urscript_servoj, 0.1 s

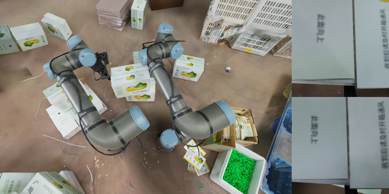R joints -65 -84 -85 -102 105 -78, 423 -68 403, -12 26 -96, 97 23 -6, 0. L joints -54 -75 -90 -120 76 113, 358 214 402, -7 -37 -93, -96 -23 16, 0. Camera -175 -43 1151, 46 1 -89, 1 -100 0
servoj([-1.1313, -1.4690, -1.4854, -1.7783, 1.8384, -1.3614]) # right
rq_move(254) # right
servoj([-0.9377, -1.3118, -1.5726, -2.0922, 1.3250, 1.9720]) # left
rq_move(255) # left

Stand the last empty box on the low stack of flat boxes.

servoj([-1.1105, -1.4830, -1.4781, -1.7740, 1.8528, -1.3502]) # right
rq_move(255) # right
servoj([-0.9044, -1.3155, -1.5701, -2.1039, 1.3257, 1.9981]) # left
rq_move(254) # left
